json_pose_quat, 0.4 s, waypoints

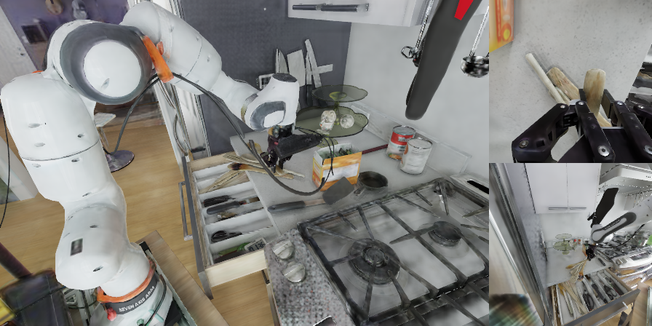R 561 18 64, 5 16 -99, -96 28 0, 24. Camera 44 -478 590, 49 66 -57, 75 -65 -10
{"arm": {"position": [0.561, 0.018, 0.064], "rotation": [0.067, -0.597, 0.798, 0.050], "gripper": 0.024}}

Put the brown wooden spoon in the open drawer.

{"arm": {"position": [0.448, 0.132, 0.076], "rotation": [0.079, -0.576, 0.812, 0.057], "gripper": 0.000}}
